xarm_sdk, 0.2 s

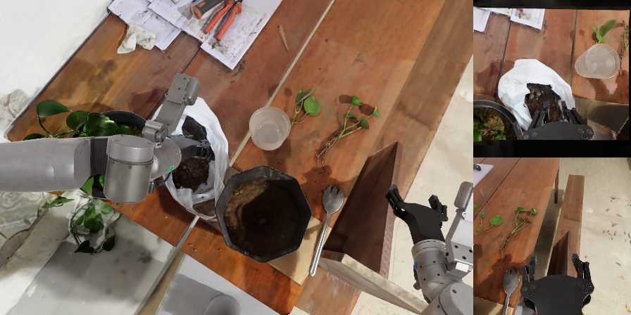R 463 -239 124, 79 10 -60, 13 -99 1, 72. L 387 211 132, 52 -4 -85, 7 -99 10, 26. Camera 218 43 751, 26 12 -96, 41 -91 0
right.set_servo_cartesian([462.8, -238.6, 124.0, 179.2, -53.1, 8.1])
right.set_gripper_position(850)
left.set_servo_cartesian([386.6, 211.4, 131.8, 173.6, -31.0, 7.5])
left.set_gripper_position(302)

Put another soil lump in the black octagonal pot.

left.set_servo_cartesian([385.5, 229.7, 105.2, 175.2, -31.4, 19.1])
left.set_gripper_position(304)
